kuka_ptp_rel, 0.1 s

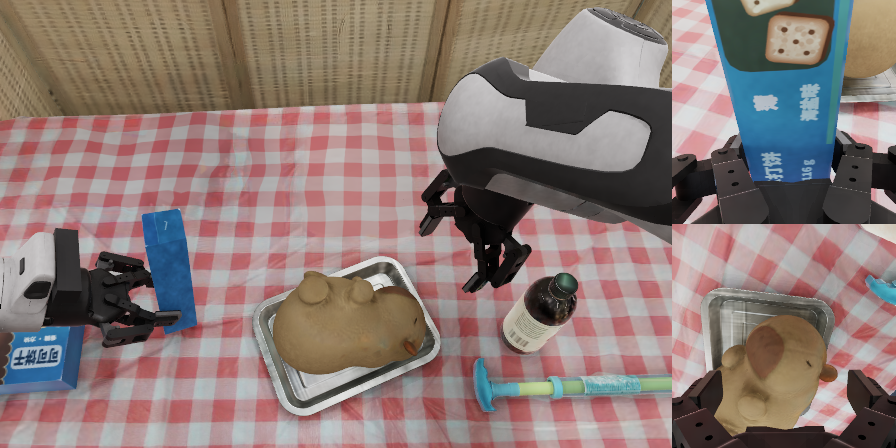R joints -47 6 53 -132 16 125 7, 469 -139 182, -18 28 -94, -83 -56 -1, 85. L joints 105 63 -68 -151 15 156 45, 434 241 84, 26 -78 -57, -92 -37 9, 49. Camera 152 -11 775, 52 2 -85, 5 -100 0

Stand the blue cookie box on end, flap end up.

R: GRIP(84.8)
L: PTP_REL {A1 -0.38, A2 0.99, A3 1.12, A4 0.88, A5 -0.01, A6 -0.85, A7 1.61}
L: GRIP(9.4)
